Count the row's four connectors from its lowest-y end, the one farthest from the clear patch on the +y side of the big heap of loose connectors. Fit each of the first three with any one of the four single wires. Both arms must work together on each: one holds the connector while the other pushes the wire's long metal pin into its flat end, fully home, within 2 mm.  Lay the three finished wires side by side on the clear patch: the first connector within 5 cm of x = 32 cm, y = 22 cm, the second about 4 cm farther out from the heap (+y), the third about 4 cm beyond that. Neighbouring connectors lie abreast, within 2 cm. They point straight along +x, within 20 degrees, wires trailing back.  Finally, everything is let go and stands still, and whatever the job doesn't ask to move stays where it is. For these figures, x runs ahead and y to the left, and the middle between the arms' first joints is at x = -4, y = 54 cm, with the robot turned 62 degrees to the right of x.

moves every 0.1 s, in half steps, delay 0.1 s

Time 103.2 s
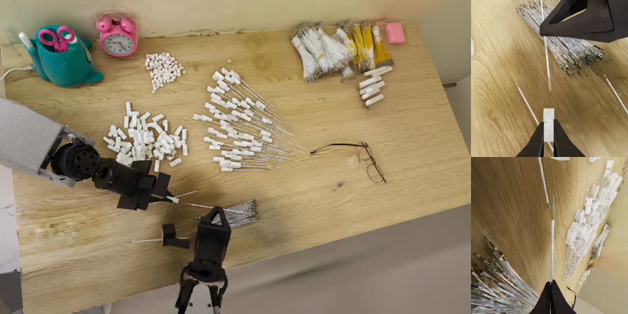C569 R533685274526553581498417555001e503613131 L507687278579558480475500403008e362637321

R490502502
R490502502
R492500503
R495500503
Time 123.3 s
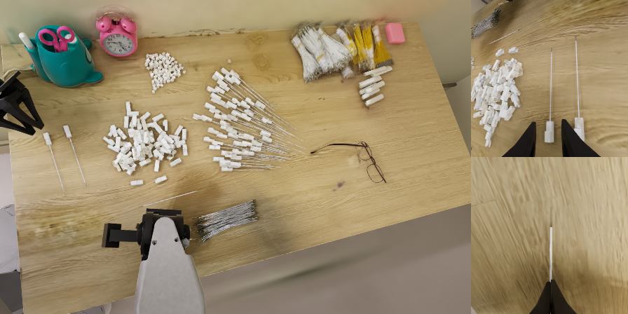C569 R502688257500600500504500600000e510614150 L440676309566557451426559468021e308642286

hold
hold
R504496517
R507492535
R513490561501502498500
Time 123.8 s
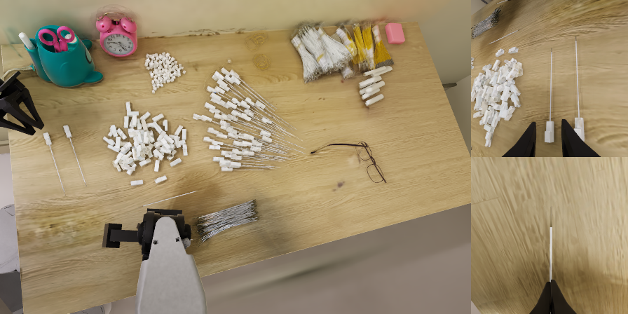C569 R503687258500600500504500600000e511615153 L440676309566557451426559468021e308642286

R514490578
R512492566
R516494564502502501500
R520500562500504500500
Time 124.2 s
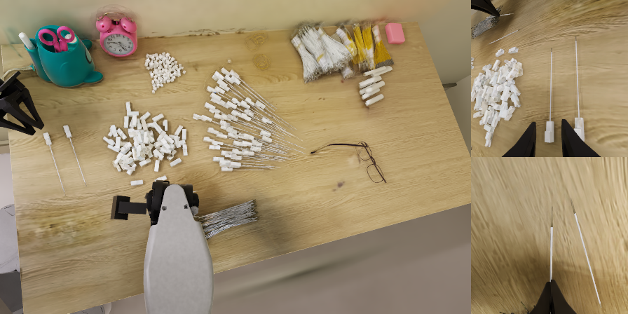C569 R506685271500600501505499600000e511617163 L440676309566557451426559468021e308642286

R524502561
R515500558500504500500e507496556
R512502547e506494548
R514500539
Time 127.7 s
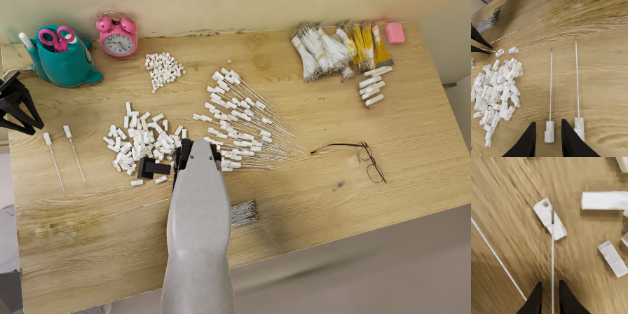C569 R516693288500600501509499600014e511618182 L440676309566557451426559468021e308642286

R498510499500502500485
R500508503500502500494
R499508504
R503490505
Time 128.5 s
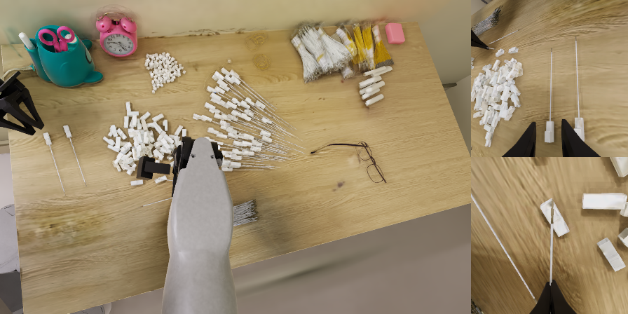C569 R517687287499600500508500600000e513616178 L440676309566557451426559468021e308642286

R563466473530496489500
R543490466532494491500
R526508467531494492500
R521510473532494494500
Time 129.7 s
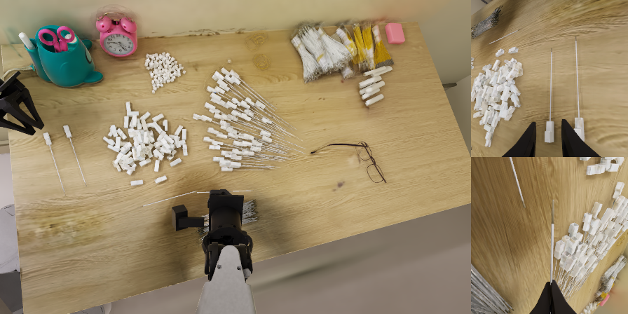C569 R536680282511569572489429570000e511610142 L440676309566557451426559468021e308642286

R517506483512498495500
R516498490518496494500
R519498490521498494500
R519502487512500495500
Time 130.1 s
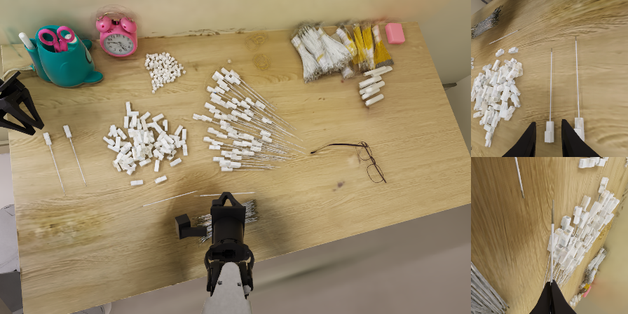C569 R538679281511558581485421559000e509610138 L440676309566557451426559468021e308642286

R515508486511500496500
R514500491517498496500
R512504489511498496500
R509506489e492508493
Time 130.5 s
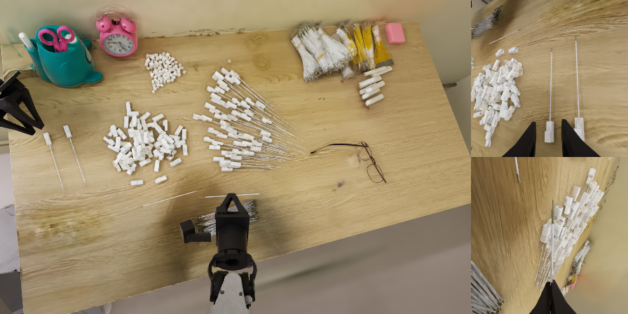C569 R540680279512550586482416551000e508610136 L440676309566557451426559468021e308642286

R504502495
hold
R498504496
hold
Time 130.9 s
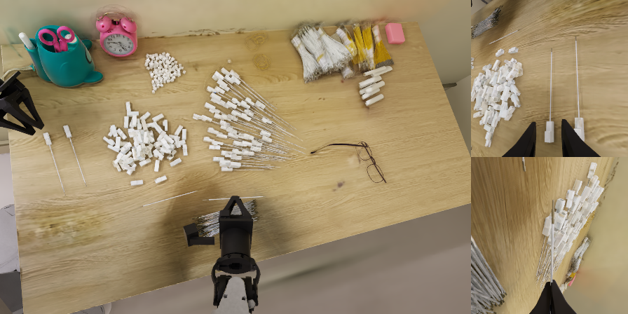C569 R541679279512549586482416551000e507611135 L440676309566557451426559468021e308642286

L504496498498498499500e500500500
L517490496494494495500e504502498
L536480492488488490500e511506496
L556472488481482486500e520512496
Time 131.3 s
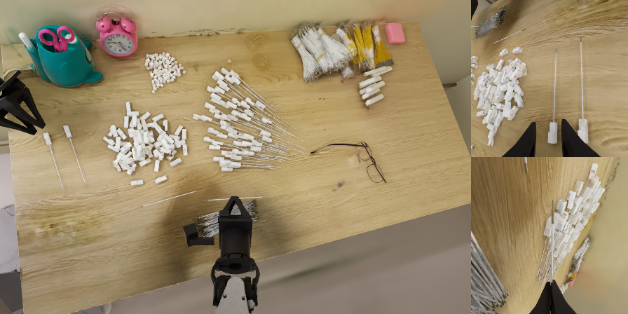C569 R541679279512550586482416551000e507611135 L442675309569555452428559464021e308642285

L573464486473476482500e527516494
L587452491469472478500e534518495
L592452501466466478500e538520493
L595452506463462481500e541522493
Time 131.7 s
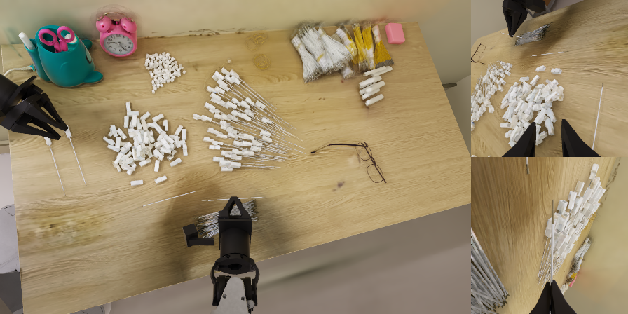C569 R541680279512550586482416551000e507611135 L458666306585532458448557437021e313645284

L597456510459458483500e545522491
L598460516458456485500e549522492
L592472522457454489500e553522491
L588484524456454496500e556522490
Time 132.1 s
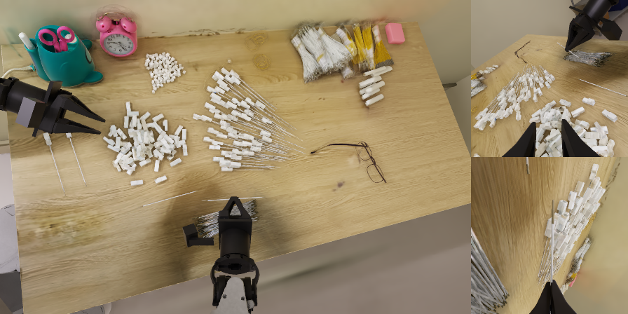C569 R541680279512550586482416551000e507611135 L477659309597513482478537410021e321649282

L581498520456454502500e559522490
L575510515459456507500e560520492
L567524505463460513500e562518493
L561536497466462518500e562516493
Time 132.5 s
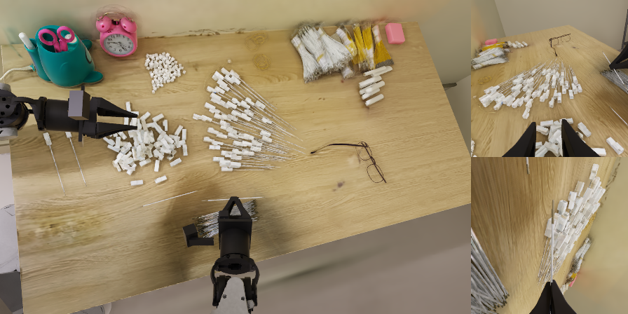C569 R541680279512550586482416551000e507611135 L491662312598518510509508401021e332652280

L553544485469466523500e562514493
L545546470474472527500e562512493
L536546462478476528500e559510493
L528544456482480530500e556508493
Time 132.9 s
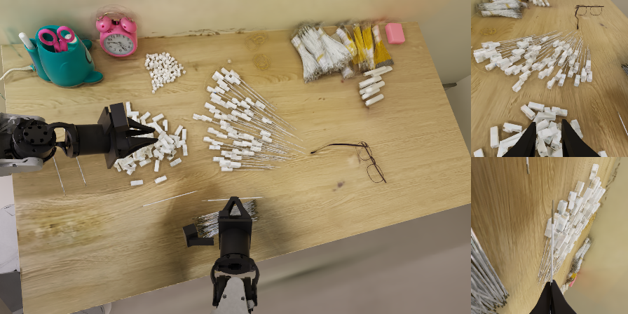C569 R541680279512550586482416551000e507611135 L499673307588540526532492405021e343655279

L522540453487486531500e554506496
L516534451492490530500e551504496
L512526455495492527500e545504497
L508520457497496524500e541502496
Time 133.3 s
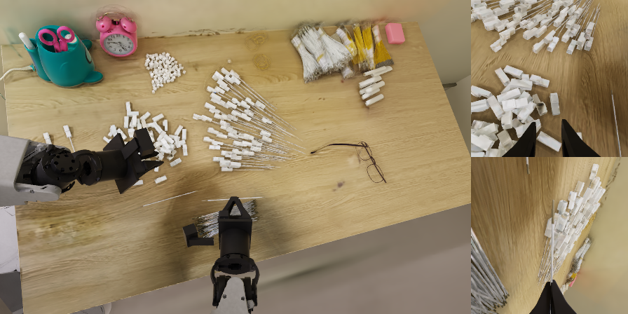C569 R541680279512550586482416551000e507611135 L500682296573561530542494409021e351656278

L506514463499498520500e535502496
L505510473500500516500e528500498
L504506480499500513500e523500498
L504502490502500507500e516500500
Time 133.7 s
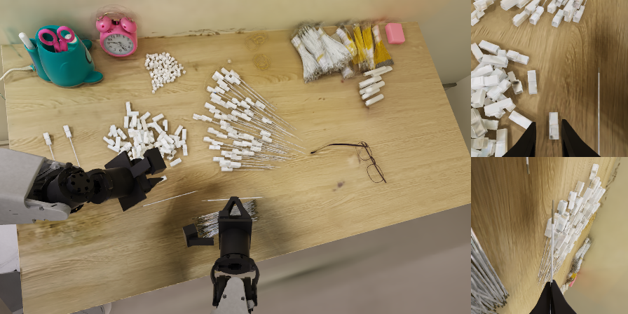C569 R541680279512550586482416551001e507611135 L500685290565570530543499410021e356656278

L507498495e510500501
L504500501
L503498503
L503498503
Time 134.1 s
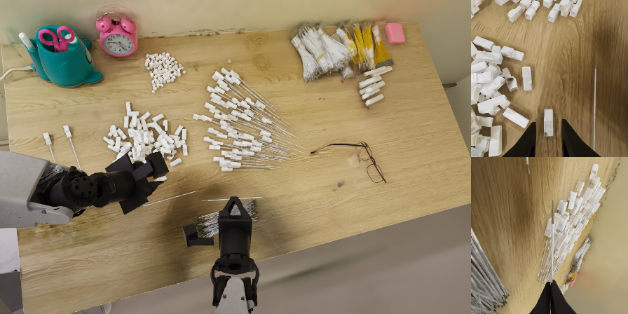C569 R541680279512550586482416551001e507611135 L500686289564571530543500410021e357656278

L503498503
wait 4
L500506500500498500507
L498512499500496500507
L497514497
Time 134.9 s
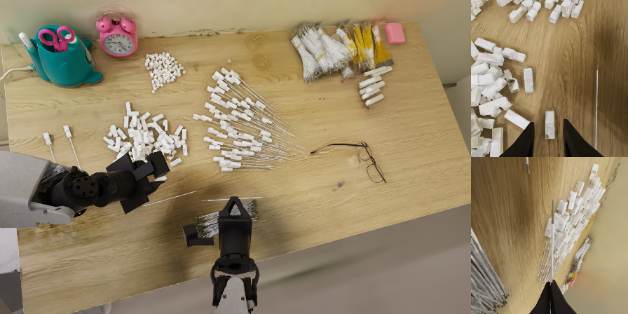C569 R541680279512550586482416551001e507611135 L501686290564571531544500410027e358656277

L498514496499496502500
L498514496
L500512494
L497514497
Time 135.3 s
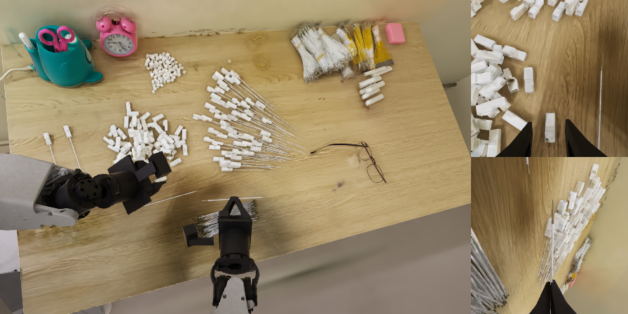C569 R541680279512550586482416551001e507611135 L501688290563571533545501411027e359656276

L497518497
L497518497
L497518497
L497518497
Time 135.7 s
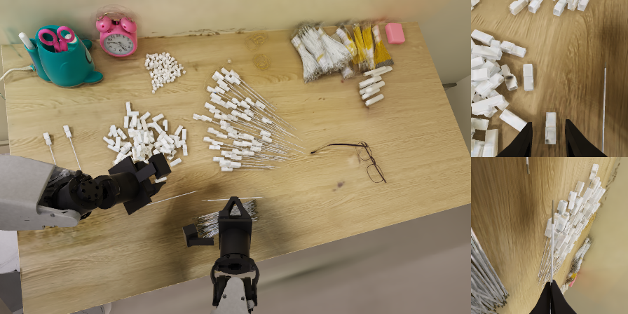C569 R541680279512550586482416551001e507611135 L501690290563571533546501411027e359656276

L497516497
L498516496
L498516499e496502489
L497518497e496502489
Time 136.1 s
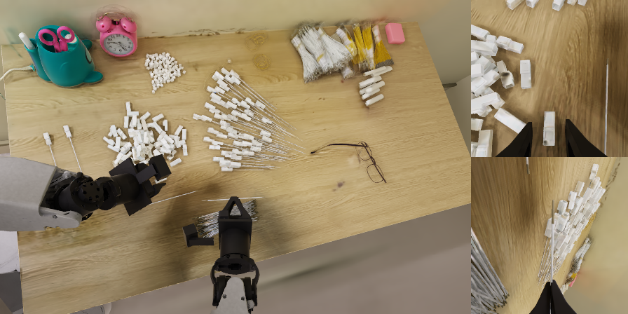C569 R541680279512550586482416551001e507611135 L501692290563570533545501411028e359657276

L500500500500500500500
hold
hold
L498504499
L498504499500500500473
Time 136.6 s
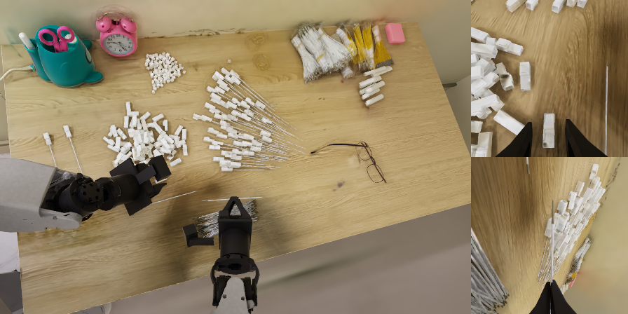C569 R541680279512550586482416551001e507611135 L502692290564570533545501411028e359657275

L498504499500500500473
L500502497498500499487
L501502498498500499493
L500502497500500500493
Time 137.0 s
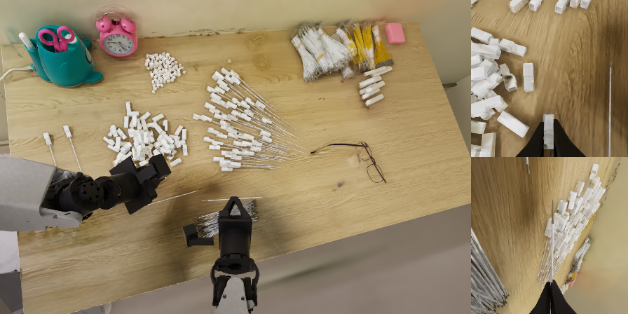C569 R541680279512550586482416551001e507611135 L502692291563569534546502411008e358657275

L500502497500500500493
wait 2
L503486497500504500493
L504470495500506500493
L515472489500516494493
L523480488503524487493
L527488497506528487493
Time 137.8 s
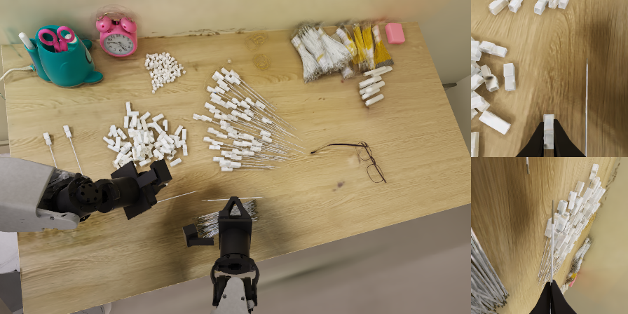C569 R541680279512550586482416551001e507611135 L504689284569568524535497406008e358656279

L527490505508528488493
L530490505509528487493
L530486502509530487493e514476576
R490502499 L523490501506524490493e513478561
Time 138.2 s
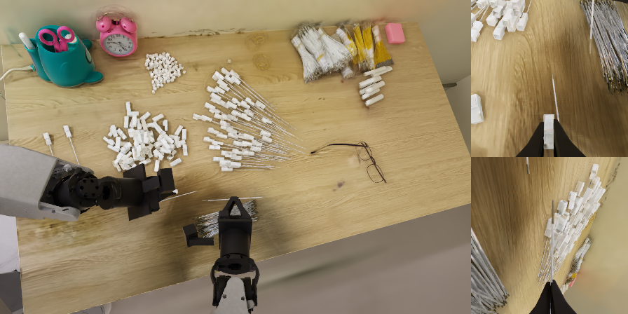C569 R541680279512550586482416551001e507611135 L509689280579561508513497401008e359653291

R482504500 L521490510505518491493
R474506499 L513486509505508494493
R472504499 L506486502
R480504499 L501488498
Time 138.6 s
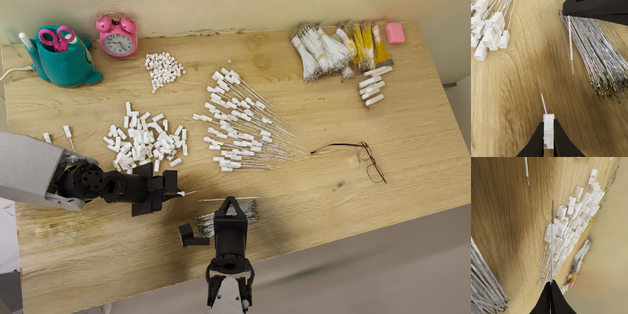C569 R538680279512550586482416551001e506611135 L512688281581558503505499400008e361650298

R486504498 L500488494
R491502498 L499486492
R489502498 L499484489
R489504498 L501484487
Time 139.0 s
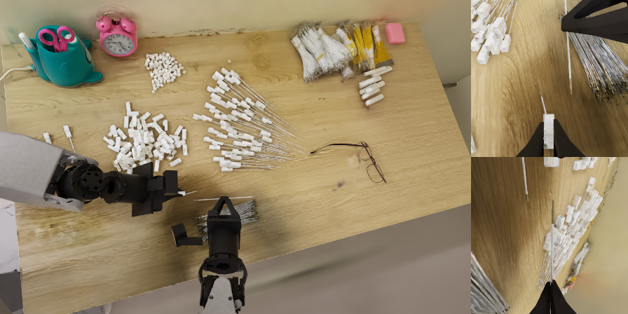C569 R536680279512550586482416551001e506611134 L512687281582558504505500400008e361650298

R487504497 L500484484
R486504498 L502484486
R490502499 L499488492
R497502497 L500492497
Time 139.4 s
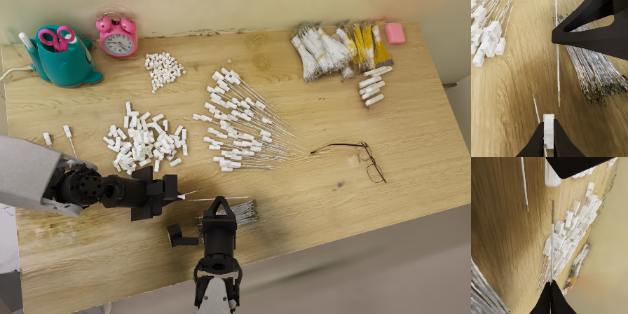C569 R533681279512550586482416551001e506612134 L512685278582558504505500400008e361650297

L500494500
L500494500
L502494501
L500496500
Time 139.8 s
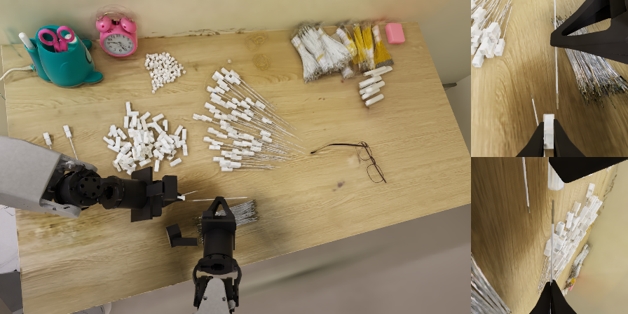C569 R533681279512550586482416551001e505612134 L512684278582558504505500400008e361651297

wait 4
L501498498
L501498496
L501498493
L501500493
L501500493
L499500492
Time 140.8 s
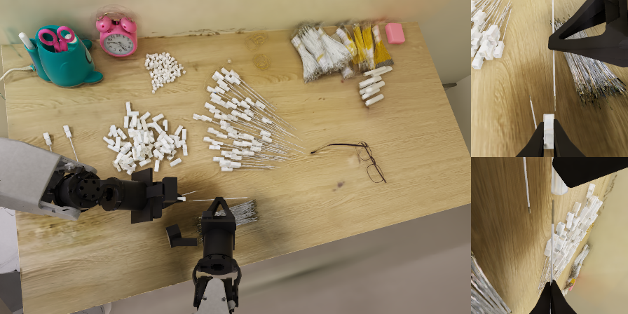C569 R533681278512550586482416551001e505612133 L512684277582557504505500400008e361651296

L500500494
hold
hold
hold
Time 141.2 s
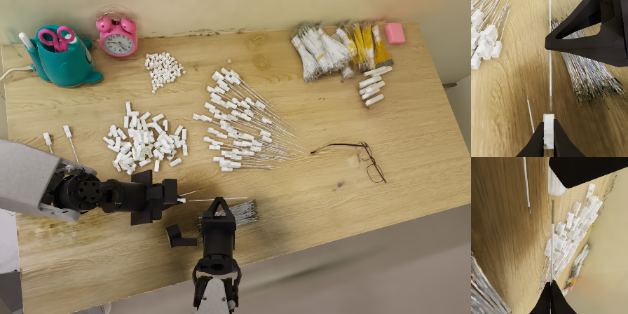C569 R533681278512550586482416551001e505612133 L512684277582557504505500400008e361651296

hold
hold
L501502498
L500502497
L500502497
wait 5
R497500500
R493502499
R492502501
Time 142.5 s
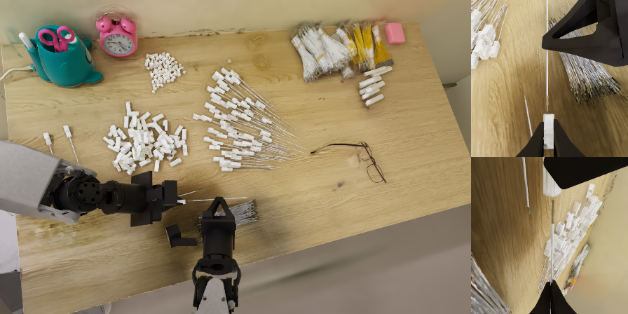C569 R533681279512550586482416551001e505612133 L512684276582557504505500400008e361651296

R492502501
R490502499
R486504498
R489504498
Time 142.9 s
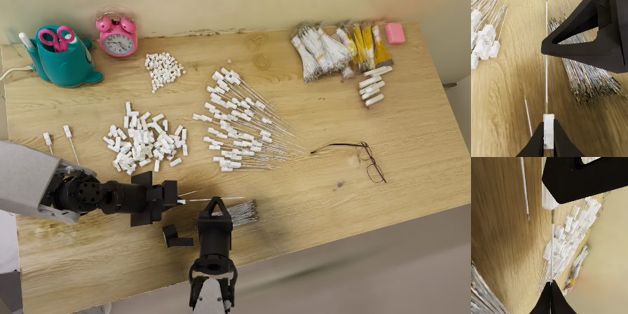C569 R531681278512550586482416551001e505612133 L512684276582557504505500400008e361651296

R489504498
R490502499
R493502499
R490502499
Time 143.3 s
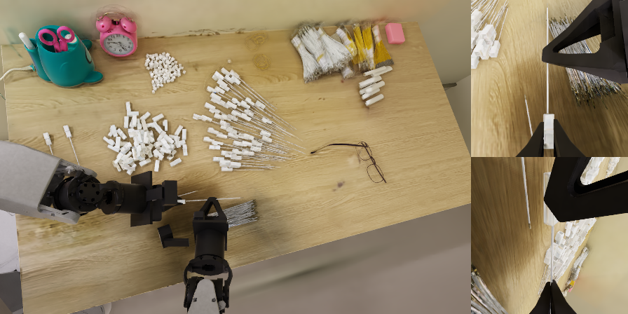C569 R529682278512550586482416551001e505612133 L512684276582557504505500400008e361651296

R487502499
R490502499
R487504499
R487504499
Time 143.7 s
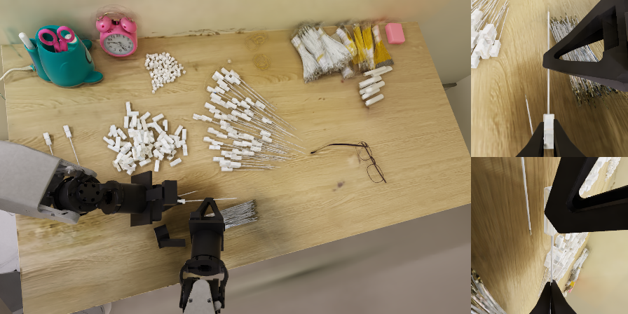C569 R527682278513550586482416551001e504612132 L512684276582558504505501400008e361651296

R486504501
R484504500
R484504500
R484504500
